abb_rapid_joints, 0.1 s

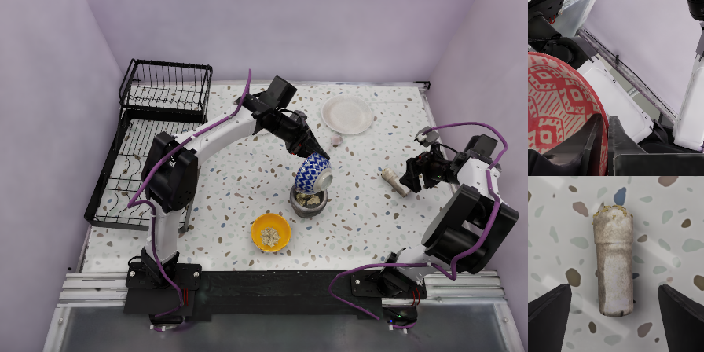R joints -34 84 53 -39 -44 -61, 300 -383 99, 59 44 -68, 60 -80 0, 63. L joints -39 114 99 -37 53 -78, 262 -109 232, -23 -85 -47, 46 -52 72, 6. Camera -195 32 942, 49 1 -87, 4 -100 1
T_ROB_R: MoveAbsJ [-33.6,84.1,53.3,-38.8,-43.8,-61.5], vmax, fine, tool0;
T_ROB_R: g_MoveTo 63.2;
T_ROB_L: MoveAbsJ [-39.1,114.2,98.5,-37.1,53.3,-78.4], vmax, fine, tool0;
T_ROB_L: g_MoveTo 6.2;

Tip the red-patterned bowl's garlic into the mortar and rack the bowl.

T_ROB_R: g_MoveTo 61.9;
T_ROB_L: MoveAbsJ [-36.7,112.9,105.3,-56.5,44.3,-62.1], vmax, fine, tool0;
T_ROB_L: g_MoveTo 0.0;
